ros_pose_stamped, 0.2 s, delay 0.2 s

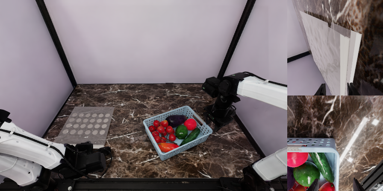R 216 -301 137, -1 0 -100, -92 -40 0, 45. L 178 286 35, 84 16 -52, -53 3 -85, 27. Camera -180 8 658, 77 1 -64, 0 -100 -1
right_pose: {position: {x: 0.2157, y: -0.3009, z: 0.1372}, orientation: {x: -0.837, y: 0.547, z: 0.003, w: 0.000}}
right_gripper: {position: 0.0453}
left_pose: {position: {x: 0.1775, y: 0.2860, z: 0.0350}, orientation: {x: -0.634, y: 0.599, z: -0.288, w: 0.395}}
left_gripper: {position: 0.0270}

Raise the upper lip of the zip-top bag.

right_pose: {position: {x: 0.2156, y: -0.3010, z: 0.1371}, orientation: {x: -0.837, y: 0.547, z: 0.004, w: -0.001}}
right_gripper: {position: 0.0445}
left_pose: {position: {x: 0.1884, y: 0.2882, z: 0.0300}, orientation: {x: -0.637, y: 0.596, z: -0.288, w: 0.395}}
left_gripper: {position: 0.0263}
